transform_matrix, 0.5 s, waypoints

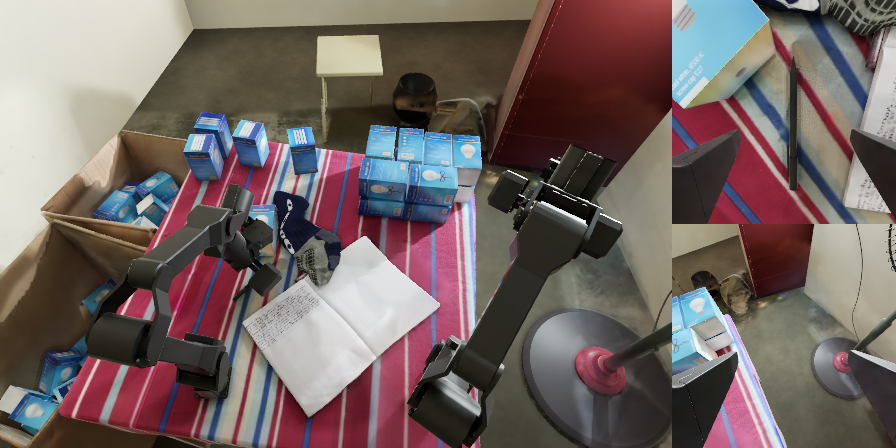R 225 -393 293, 62 -45 -64, -59 -81 -1, 86. L 232 174 48, 13 -10 -99, -67 -74 -1, 86. Camera -195 -42 857, 57 3 -82, 1 -100 -3
right matrix: 0.512 -0.591 0.623 0.225 -0.384 -0.806 -0.450 -0.393 0.768 -0.008 -0.640 0.293; gripper: 0.086
left matrix: 0.733 -0.668 0.128 0.232 -0.660 -0.744 -0.104 0.174 0.165 -0.008 -0.986 0.048; gripper: 0.086

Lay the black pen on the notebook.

right matrix: 0.512 -0.591 0.623 0.225 -0.384 -0.807 -0.450 -0.393 0.769 -0.009 -0.640 0.293
left matrix: 0.735 -0.665 0.132 0.232 -0.656 -0.747 -0.107 0.175 0.170 -0.008 -0.986 0.041; gripper: 0.025
